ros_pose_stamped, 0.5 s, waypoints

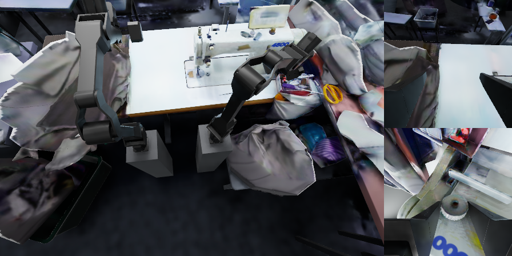R 303 -524 138, 66 -38 -65, 0 86 -51, 39. L 355 171 285, 76 0 -65, 0 -100 0, 85. Camera -237 -32 774, 36 -4 -93, -11 -99 0
right_pose: {position: {x: 0.3026, y: -0.5238, z: 0.1380}, orientation: {x: -0.095, y: 0.902, z: -0.249, w: 0.340}}
right_gripper: {position: 0.0389}
left_pose: {position: {x: 0.3549, y: 0.1711, z: 0.2851}, orientation: {x: 0.909, y: -0.001, z: 0.417, w: 0.001}}
left_gripper: {position: 0.0853}

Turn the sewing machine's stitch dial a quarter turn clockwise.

right_pose: {position: {x: 0.3029, y: -0.5239, z: 0.1394}, orientation: {x: -0.014, y: 0.965, z: -0.044, w: 0.257}}
right_gripper: {position: 0.0282}
